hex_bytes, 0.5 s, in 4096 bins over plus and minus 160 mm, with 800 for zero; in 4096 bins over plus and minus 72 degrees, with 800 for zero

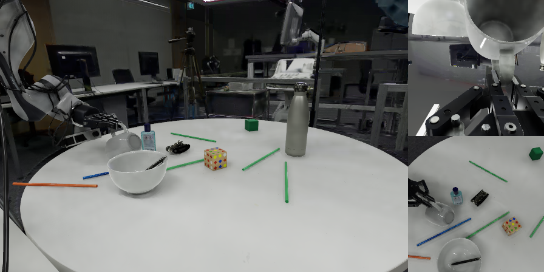R -292 194 811, 86 12 -49, 49 2 87, 14. Camera 326, -1 28 96, 100 2 0

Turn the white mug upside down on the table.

7FA7FC803801800801FFF
